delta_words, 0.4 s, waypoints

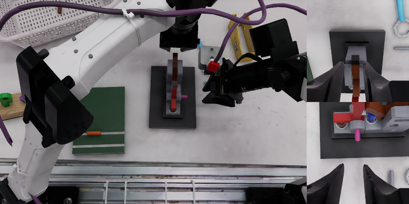R 123 595 248, -79 62 5, 7 0 100, 26. L 50 543 354, 0 90 43, 100 1 -3, 28. Camera 690, -1 93 36, 100 1 0

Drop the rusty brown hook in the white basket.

R left 5 up 10 away 6 ccw 2 tipleft 3 L right 1 up 3 tipright 1 close 1
